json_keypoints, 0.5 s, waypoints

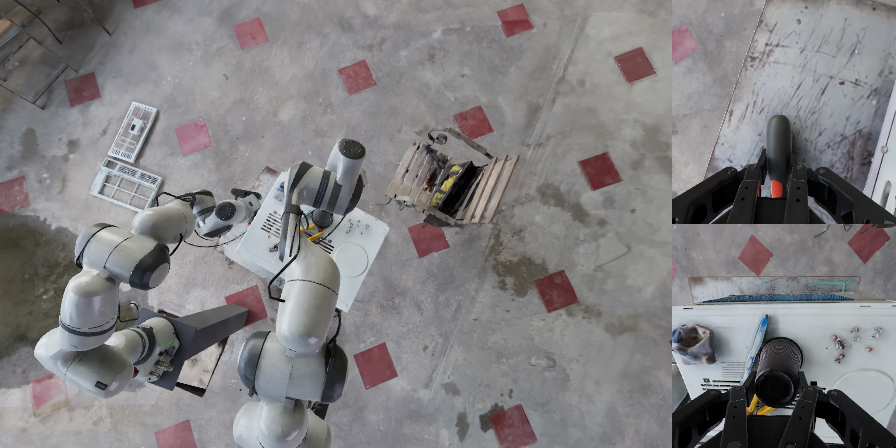R 624 -186 398, -26 11 -96, -18 -98 -7, 52. L 568 157 20, 17 2 -99, 12 -99 0, 28. Camera 427 -285 1432, 15 5 -99, 31 -95 0
{"right": {"points": [655.3, -199.4, 513.1, 631.0, -150.5, 400.3, 617.9, -220.9, 395.5]}, "left": {"points": [548.0, 154.6, 138.7, 571.0, 133.4, 20.4, 565.2, 181.2, 20.4]}}

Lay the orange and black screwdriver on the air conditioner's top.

{"right": {"points": [641.3, -213.6, 539.3, 621.9, -173.3, 422.3, 617.0, -245.2, 420.5]}, "left": {"points": [548.3, 155.2, 235.2, 569.6, 147.9, 116.9, 567.2, 167.8, 117.0]}}
